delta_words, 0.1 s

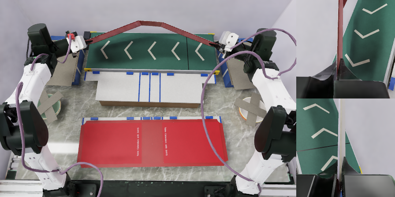R 254 679 539, -81 19 55, 35 -58 73, 2. L -230 675 552, 84 18 51, 33 57 -75, 2. Camera 914, 0 91 41, 100 0 0

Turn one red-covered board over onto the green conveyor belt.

R right 17 down 37 away 24 tipaway 16 cw 2 tipright 14 close 2 L left 10 down 39 away 24 tipaway 16 ccw 1 tipleft 13 close 2
